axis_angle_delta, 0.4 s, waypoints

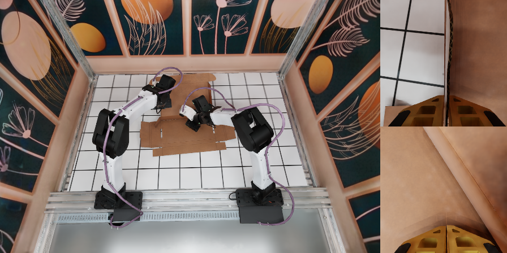R 385 0 15, 28 52 -81, 90 -43 3, 0. L 444 139 113, 49 14 -86, 13 -99 -9, 2. Camera -167 2 965, 49 -1 -87, -2 -100 0

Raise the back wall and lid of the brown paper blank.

right position: -0.2 -1.3 3.1; rotation: 0.14 0.99 0.00 0.5
left position: -0.1 0.1 -0.3; rotation: 0.81 0.57 0.14 0.9; gripper: 0.0
